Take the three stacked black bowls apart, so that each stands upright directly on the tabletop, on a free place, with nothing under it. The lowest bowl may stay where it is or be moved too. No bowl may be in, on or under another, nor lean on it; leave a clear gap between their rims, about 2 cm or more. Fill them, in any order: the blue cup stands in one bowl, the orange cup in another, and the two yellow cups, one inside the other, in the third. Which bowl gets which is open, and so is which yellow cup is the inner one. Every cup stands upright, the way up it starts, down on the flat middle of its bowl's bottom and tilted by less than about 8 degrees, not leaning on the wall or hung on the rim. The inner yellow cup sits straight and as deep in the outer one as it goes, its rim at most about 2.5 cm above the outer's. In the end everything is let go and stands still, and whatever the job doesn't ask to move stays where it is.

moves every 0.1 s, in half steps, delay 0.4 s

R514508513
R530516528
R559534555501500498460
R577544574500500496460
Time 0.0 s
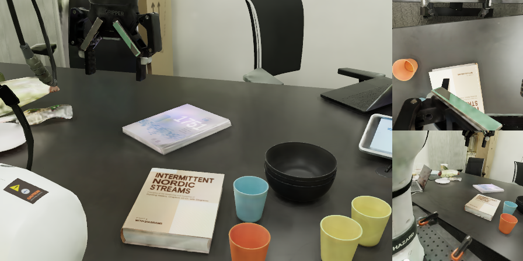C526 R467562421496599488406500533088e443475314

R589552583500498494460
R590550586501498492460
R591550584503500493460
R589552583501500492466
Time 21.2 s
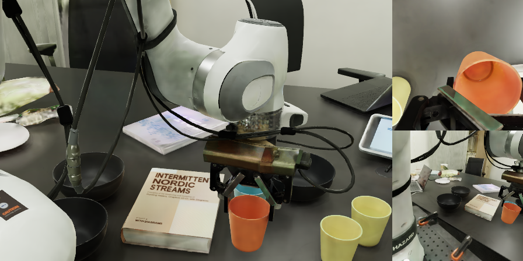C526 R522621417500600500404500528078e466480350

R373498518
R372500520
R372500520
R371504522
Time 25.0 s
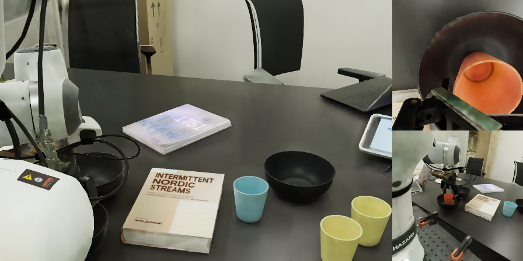C526 R434639432500600500404500528087e450483362

R618480489
R633490489502498501500
R628494489
R627498488503500499500
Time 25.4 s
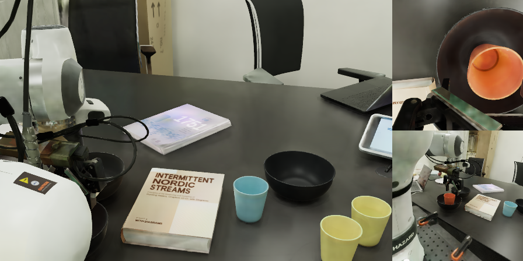C526 R441629432500600500404500528087e450479354

R628498491
R629500494503500499500
R629502494
R629502494502498501500
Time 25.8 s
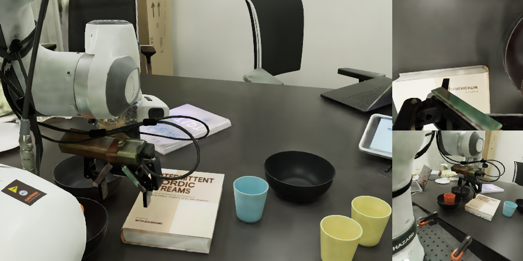C526 R469627430500600501404500528087e455478350

R627500493
R629500494502500501500
R629500494
R628502495504500502500
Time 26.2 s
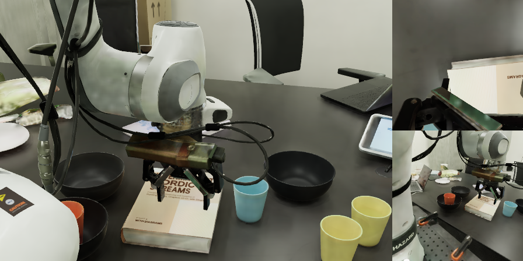C526 R494627428501600503404501529087e461479351

R628500495
R629502494502498501500
R626504495
R621510497502500501500
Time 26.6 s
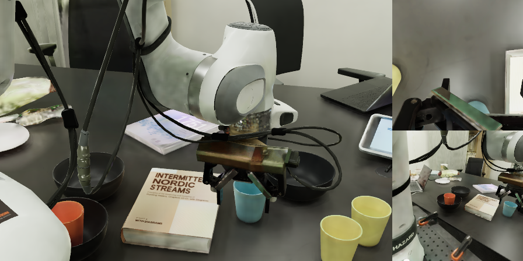C526 R525627426502600505404500528087e472484355

R616512497
R585514499
R556514502
R517506505
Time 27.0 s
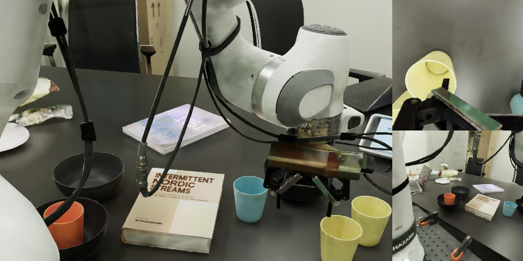C526 R550628424502600506404501528087e481489359

hold
R496496500
R496498500
hold
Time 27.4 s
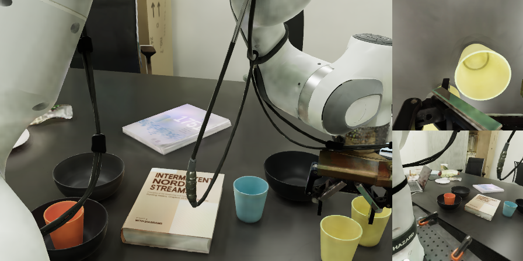C526 R569631423502600506404500528087e491497362

hold
hold
hold
R497518501
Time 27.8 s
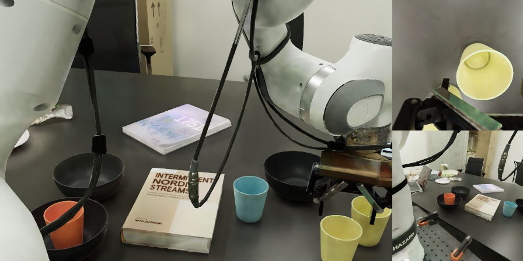C526 R569631423502600506404500528087e492497362

R497538503
R500552504
R503550503
R505522504
R503504503
R504496502
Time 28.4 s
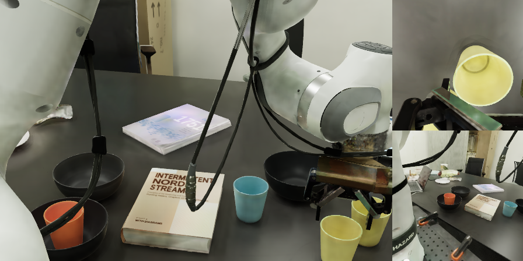C526 R568636423501600506404499528087e493499363

hold
hold
hold
hold
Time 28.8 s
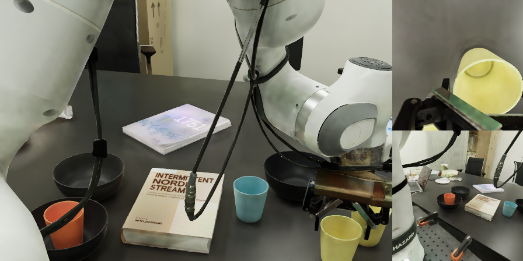C526 R569640424502600506404500528087e495502365

hold
R500500500501500498460
R499500502501500498460
R498500499500500500460
R498500499500500500460
R498480499500500500460
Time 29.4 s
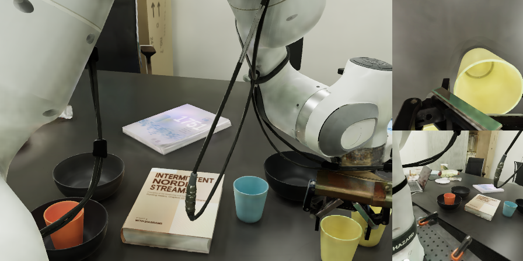C526 R569640423502600506404500528086e495502365

R500460500500500500460
R498416506
R497390512
R493402532
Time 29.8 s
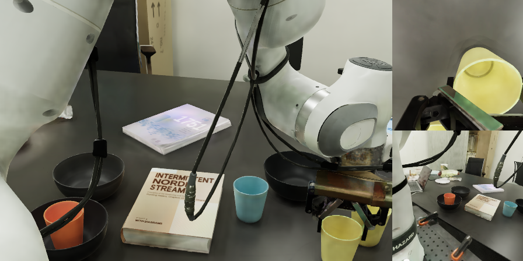C526 R569640424502600507404500528078e494501364

R493430547
R493478578
R494496597
R491504620
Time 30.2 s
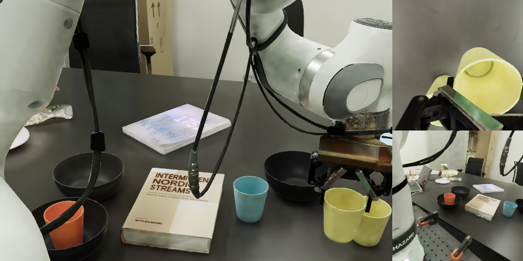C526 R568622426502600507404500528078e489495361

R490502626
R489498628
R492502627
R494506621
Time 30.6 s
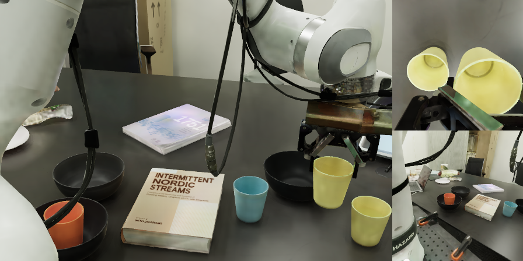C526 R566617444502600507404500528078e488497366

R494510617
R497510585
R499510558
R504504521
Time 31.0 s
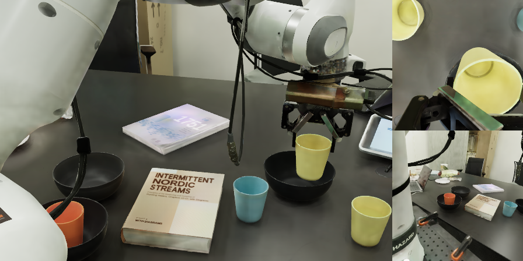C526 R562617470502600507404500528078e490510379

R504498506
R501496498
hold
hold
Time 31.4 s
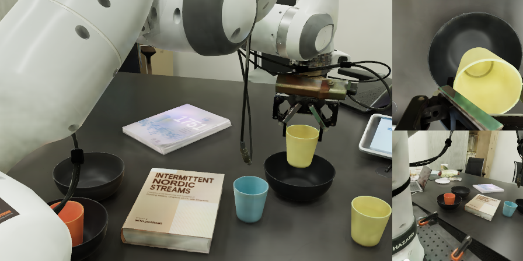C526 R561620486502600507404500528078e492524387

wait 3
R502524501
R503546503
R503582503
R503596503
R503570503
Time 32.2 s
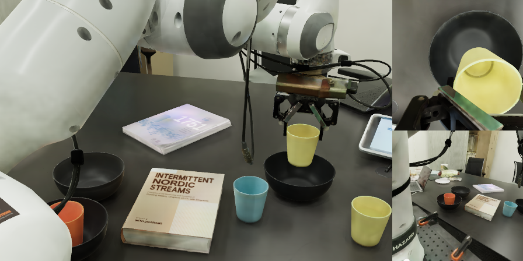C526 R561620486502600507404500528078e492525388

R505538504
R503504503500500500514
R500506500500500500510
R501504503500500500510
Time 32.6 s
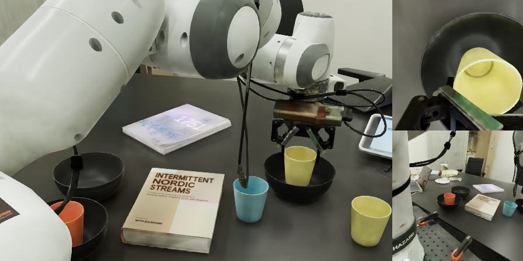C526 R561635486502600506404500528078e493532390

R500504500500500500506
R502502501
hold
hold
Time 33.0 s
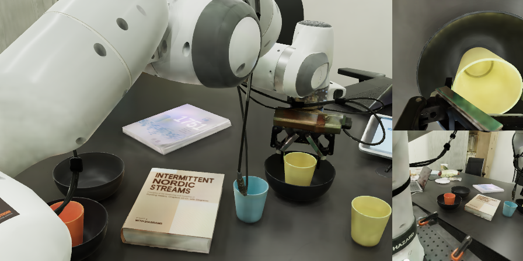C526 R561639487502600507404500528085e494535390

hold
R500478500
R500456500
R513442475
R524450447
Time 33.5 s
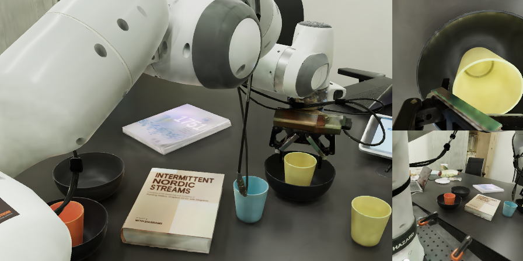C526 R562640487502600507404500528088e494534390

R550472406
R563484388
R567496378
R564502384
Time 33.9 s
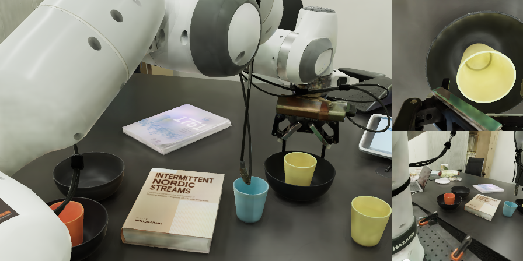C526 R564631484502600506404500528088e494529388

R559508390
R559512392
R542516420
R525516450
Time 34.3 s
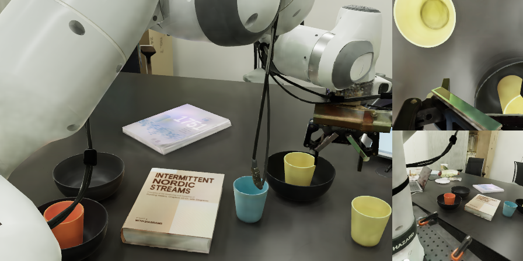C526 R578627460502600506404500528088e498518378

R504510486
hold
hold
hold
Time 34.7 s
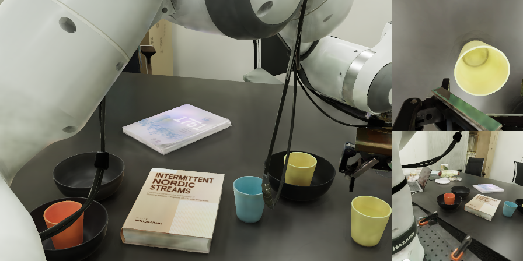C526 R589630440502600506404500528088e503514370

R497516503
R493534506
R497546507
R500544504
R504520502
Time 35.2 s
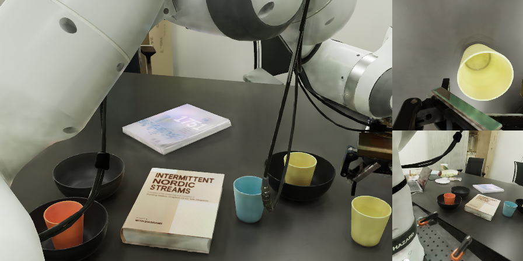C526 R589631439502600506404500528088e503515370

R502504501
hold
hold
hold
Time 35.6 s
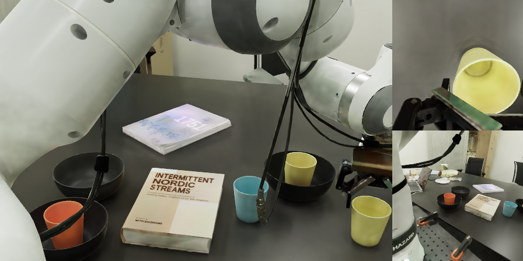C526 R588640440502600506404500528088e504518372

hold
R500502500502500501460
R500502500502500501460
R500500500502500501460
R500500500500500500460
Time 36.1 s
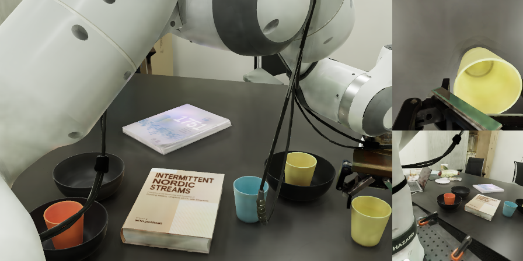C526 R589639440502600507404500528088e505518372

R500478500500500500460
R500456500500500500460
R494408504
R490380509
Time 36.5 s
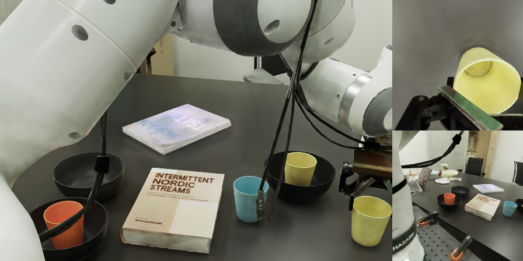C526 R589640440502600507404500528078e505518371

R476376531
R467392547
R455440576
R448474593
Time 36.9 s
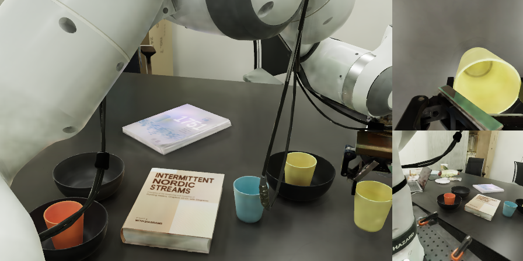C526 R589627442502600508404500528078e502513370

R439502609
R438508615
R441514610
R445520605
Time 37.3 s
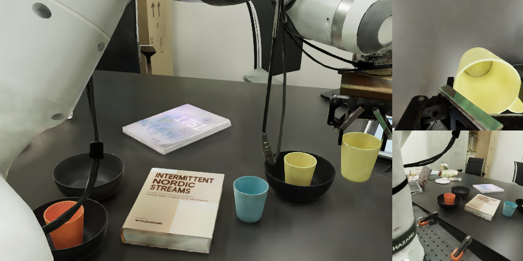C526 R582607451502600508404499528078e496506370

R462524575
R477520549
R497508516
R503500503
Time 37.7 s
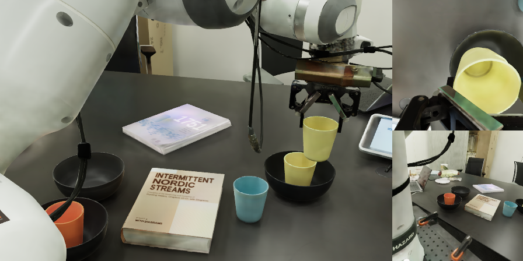C526 R566610478502600508404499528078e493515381

R501496498
hold
hold
hold
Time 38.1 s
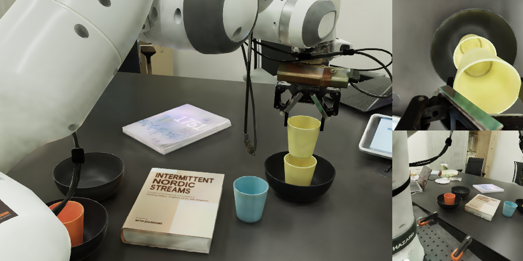C526 R561614487502600507404500528078e492523387

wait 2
R501524498
R502548496
R503584499
R504600502
R503574503
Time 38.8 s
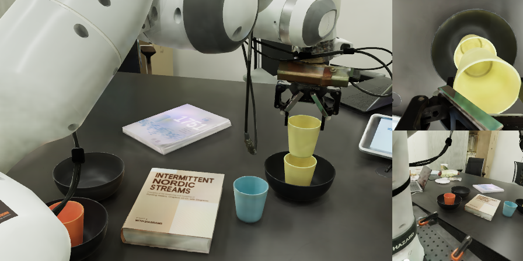C526 R561614487502600507404500528078e492523387

R503540503
R501504503501500498514
R500506500500500500510
R502504501500500500510
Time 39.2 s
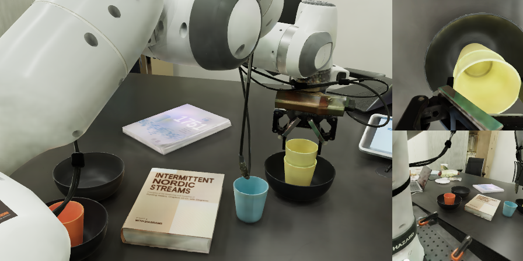C526 R561631486502600507404500528078e494528388

R502502501500500500506
hold
hold
hold
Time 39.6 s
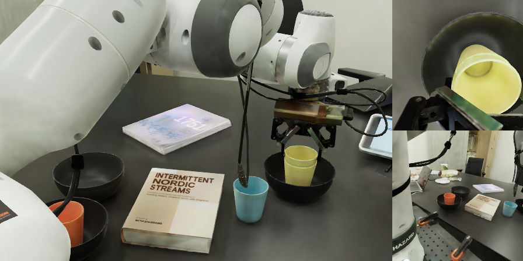C526 R561634486502600507404500528085e494531389

hold
hold
R500478500
R498454499
R470442474
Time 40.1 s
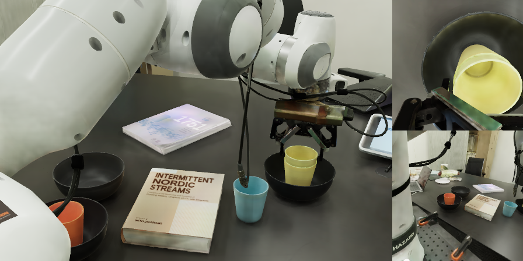C526 R562634486502600507404500528088e494531389

R443448450497500503500
R409478422495500502500
R395496410493500501500
R390526406493500501500
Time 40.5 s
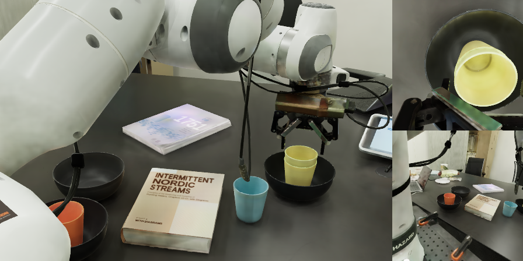C526 R562630487502600508404500528088e494529389

R398538412494500500500
R431540436
R455532457498500499500
R484512482
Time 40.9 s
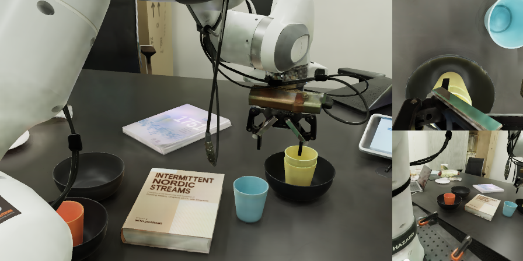C526 R543624471500600503404499528088e485507380

R496500494
R500496500
hold
hold
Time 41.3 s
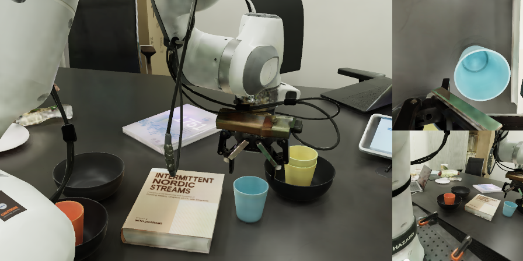C526 R529631460500600500404500528088e479499376

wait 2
R502518501
R501536503
R503550503
R503550503
R503524503
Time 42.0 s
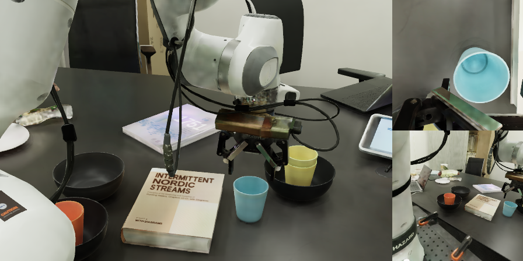C526 R529631459500600500404500528088e479499376

R503506503
R503494503
hold
hold
